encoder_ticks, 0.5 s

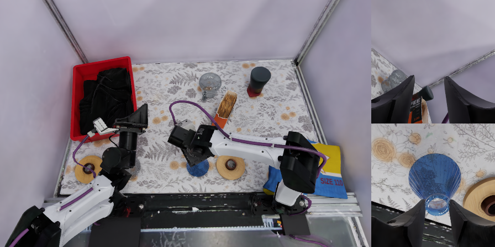R joints 64 102 76 -52 14 34, 166 -2 95, 31 9 -95, 47 -88 7, 33. L joints -35 49 9 58 -30 -56, 284 185 281, 96 -5 29, -28 -42 86, 41. Camera -110 27 892, 48 1 -88, -1 -100 -2
2781,3208,2916,1453,2203,2440,33,1648,2604,2155,2704,1706,1415,41

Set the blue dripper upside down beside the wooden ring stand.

2781,3216,2897,1493,2201,2440,0,1648,2604,2155,2704,1706,1415,40
